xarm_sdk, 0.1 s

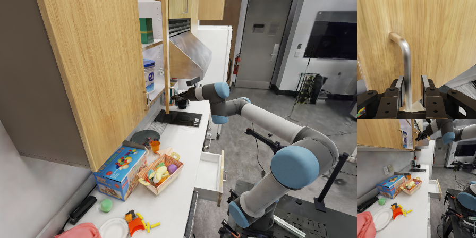R 522 -209 777, 88 -33 -34, -35 -93 0, 20. Camera 282 697 1168, 21 -84 -49, -97 -24 0
arm.set_servo_cartesian([522.3, -208.9, 776.7, 179.5, -69.8, -20.3])
arm.set_gripper_position(199)

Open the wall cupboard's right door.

arm.set_servo_cartesian([504.8, -218.8, 774.6, 180.3, -69.6, -21.2])
arm.set_gripper_position(200)
